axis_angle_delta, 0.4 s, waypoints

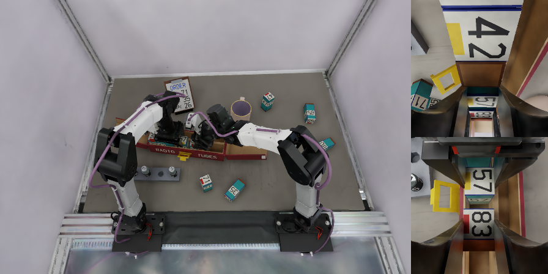R 307 92 93, 13 81 -56, 99 -16 0, 36. L 319 155 86, -1 -3 -100, 99 -16 0, 35. Camera -157 10 965, 49 4 -87, 0 -100 -5

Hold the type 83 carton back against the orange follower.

right position: 0.0 0.1 0.2; rotation: -0.06 -0.96 0.27 0.4; gripper: 2.4
left rotation: -0.07 0.85 -0.52 0.6; gripper: 2.7
